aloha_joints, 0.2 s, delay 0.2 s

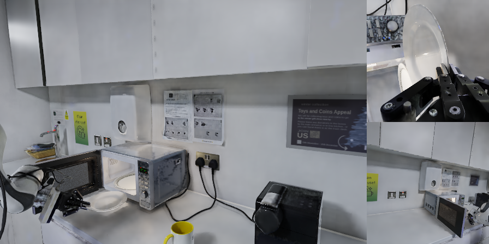R joints 0 -18 39 -162 -92 135 57, 420 130 72, 80 -40 -44, -39 22 -90, 7. Camera -91 -802 579, 80 59 -13, 60 -80 -2
[0.001, -0.308, 0.677, -2.825, -1.612, 2.364, 0.997, 0.08]

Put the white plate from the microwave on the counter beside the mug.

[-0.044, -0.293, 0.646, -2.832, -1.479, 2.257, 0.966, 0.00]
